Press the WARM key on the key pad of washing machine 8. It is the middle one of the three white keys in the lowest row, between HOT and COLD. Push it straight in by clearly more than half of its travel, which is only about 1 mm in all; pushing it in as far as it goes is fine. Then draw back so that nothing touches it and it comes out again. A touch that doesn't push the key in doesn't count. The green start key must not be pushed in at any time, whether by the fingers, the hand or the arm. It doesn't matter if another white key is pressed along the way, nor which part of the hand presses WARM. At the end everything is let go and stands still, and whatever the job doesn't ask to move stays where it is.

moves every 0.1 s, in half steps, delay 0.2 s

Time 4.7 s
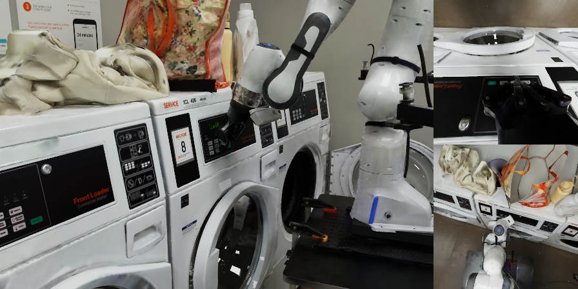C514 R506585558465591523446500416000e606455509

R482504510
R485502507
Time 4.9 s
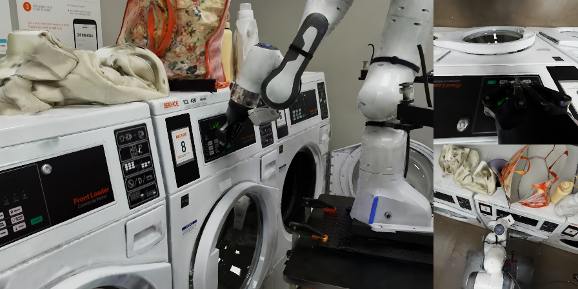C514 R505585559465591523446500416000e605455509

R487500506
R487500506
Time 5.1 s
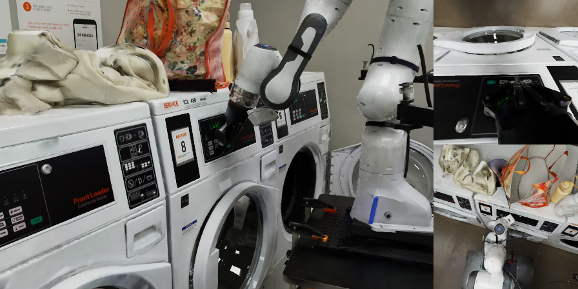C514 R504586559465591523446500416000e605455510

R487500506
R487500506
R487500506
R500500500
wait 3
R517494488
R535486477
R554466464500500500540
R572448455500500500540
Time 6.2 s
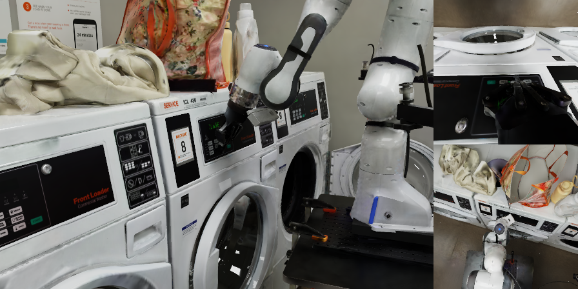C514 R504586559465591523446500416000e605455510

R579424452500500500540
R580408454500500500540
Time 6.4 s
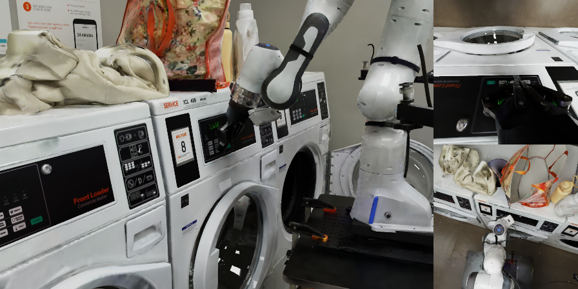C514 R506584558465591523446500416007e608455508

R564428463498500501540
R550454472498498501540
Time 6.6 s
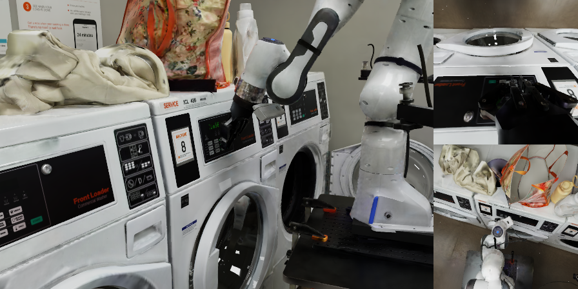C514 R509580556465591523445501416024e615456504

R540484479497496499540
R532502482495496497540
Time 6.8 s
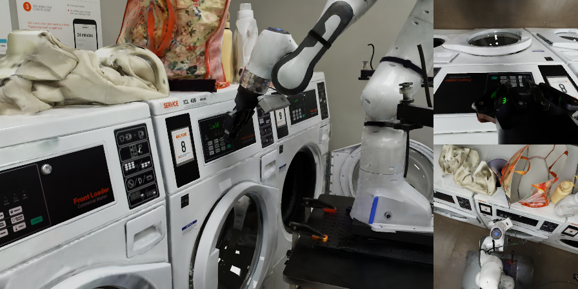C514 R512573554464590525445501417041e625457500

R527508485494496495534
R522508485494496495525
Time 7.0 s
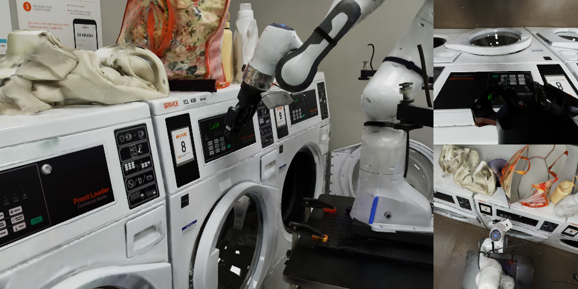C514 R513571553464590525444501417058e628458498

R517504488495496497517
R512498490497498499508
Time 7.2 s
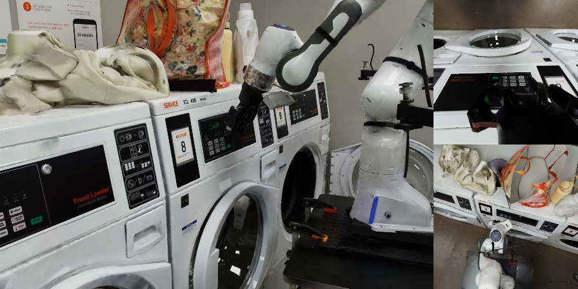C514 R514572553465590524445501417075e629458498

R507498496
R504498499
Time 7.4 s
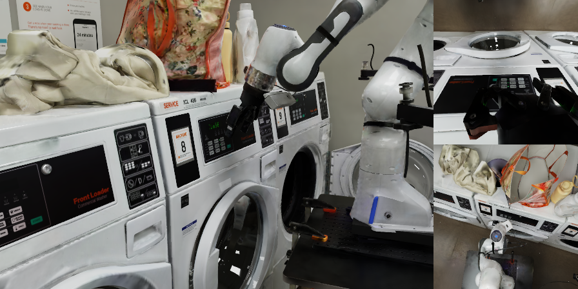C514 R516573552465591523445500416087e631458498

hold
hold
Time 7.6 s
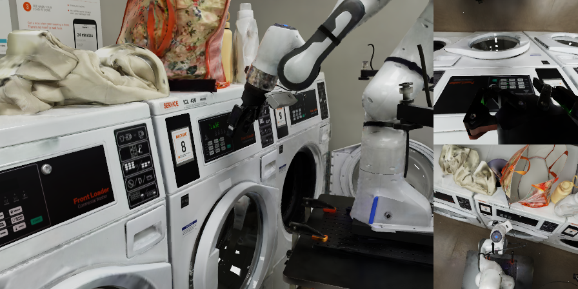C514 R516572551465591522446500416087e632459498

hold
hold
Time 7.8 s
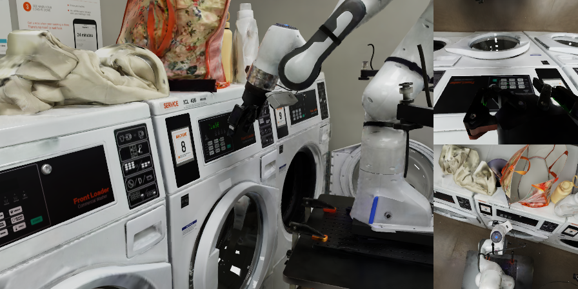C514 R517572551465591522446500416087e632459498

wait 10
R497498503
R497498503
R496498501
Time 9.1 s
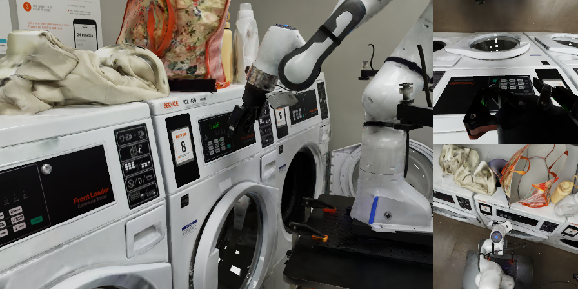C514 R517573551465591522446500416087e632459498

R496498501
hold
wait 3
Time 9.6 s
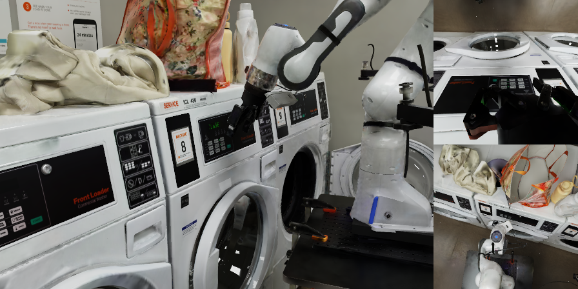C514 R516572552465591522446500416087e632458498

hold
hold
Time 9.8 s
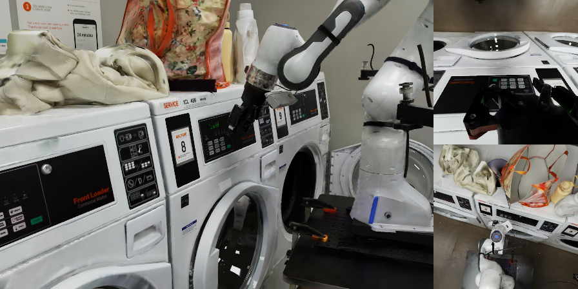C514 R516572552465591522446500416087e632458498

hold
hold
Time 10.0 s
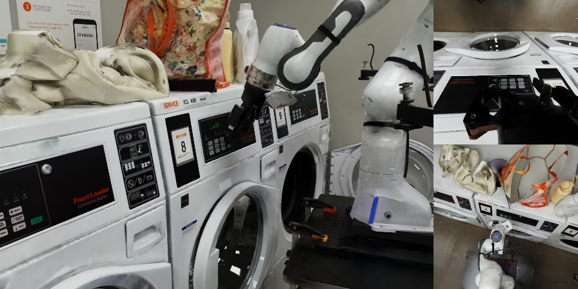C514 R516572552465591522446500416087e632458498

hold
hold
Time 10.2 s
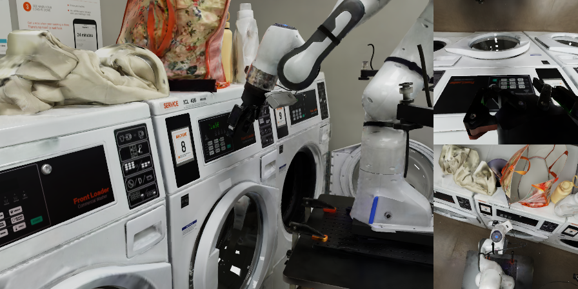C514 R516572552465591522446500416087e632458498

hold
hold
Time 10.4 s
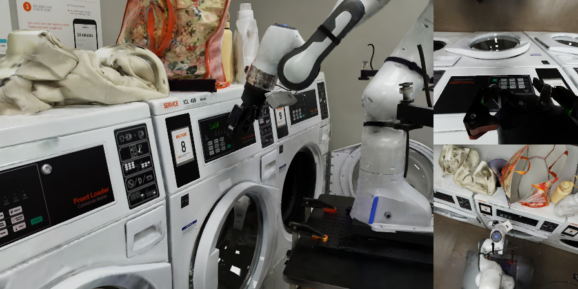C514 R516572552465591522446500416087e632458498

hold
hold
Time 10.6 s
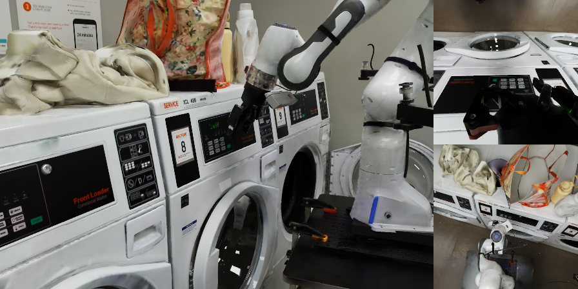C514 R516572552465591523446500416087e632458498

done
